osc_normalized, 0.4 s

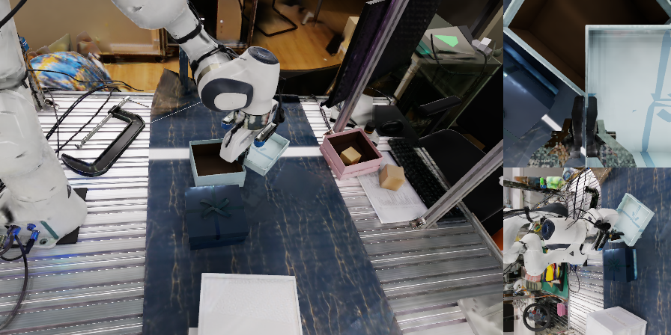R 492 78 118, -2 -2 -100, 67 74 -3, 2. Camera 317 -508 773, 22 63 -74, 97 -17 15

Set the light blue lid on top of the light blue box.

[-0.312, -0.018, -0.021, -0.005, -0.008, 0.234, 1.00]
